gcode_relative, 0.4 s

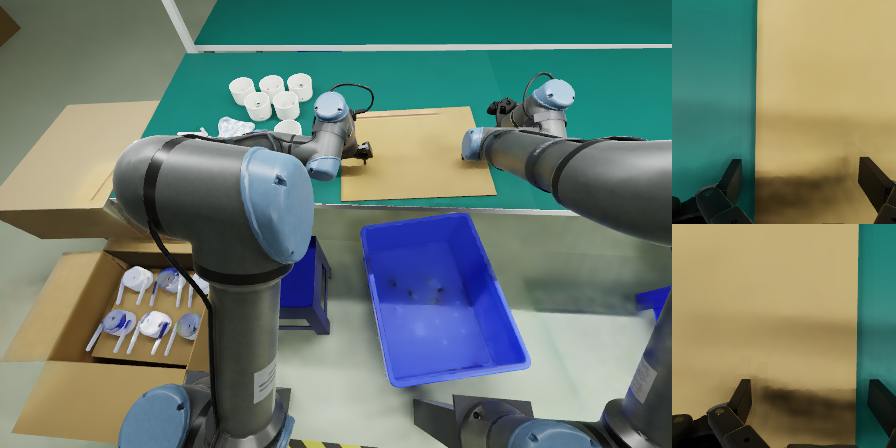R 758 -368 10, 25 19 -95, 10 -98 -17, 87. L 717 35 10, 27 -14 -95, 9 -98 17, 87. Camera 85 -1 752, 48 8 -88, 8 -100 -5

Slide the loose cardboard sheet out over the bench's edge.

T1 G91 G1 X0.0 Y0.0 Z0.0 A0.0 B-0.1 C0.0 S87.2
T2 G91 G1 X-0.4 Y0.0 Z3.4 A0.0 B-0.2 C0.0 S87.6
